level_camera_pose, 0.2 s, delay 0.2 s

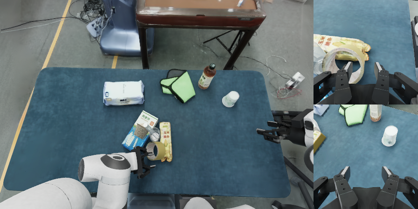R 446 677 176, -38 83 41, 86 15 49, 61. L -31 827 60, 67 73 14, 17 3 -98, 42. Camera 918, 0 92 38, 100 0 0
R611669294462583541586515549061 L492707265567573514517503402042

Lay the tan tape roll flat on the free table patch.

R611669294462583540586515549061 L495713266566575512517501401001
